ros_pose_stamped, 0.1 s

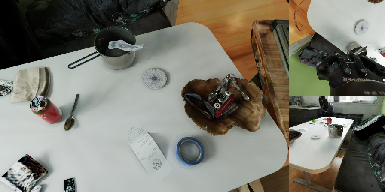R 616 -91 246, 22 -5 -98, 44 90 5, 38. Camera 640 525 680, 4 -46 -89, -100 -8 -1
pose: {position: {x: 0.6164, y: -0.0908, z: 0.2458}, orientation: {x: 0.227, y: 0.967, z: 0.001, w: 0.111}}
gripper: {position: 0.0377}

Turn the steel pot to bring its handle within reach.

pose: {position: {x: 0.6704, y: -0.0936, z: 0.2257}, orientation: {x: 0.256, y: 0.960, z: -0.013, w: 0.111}}
gripper: {position: 0.0376}
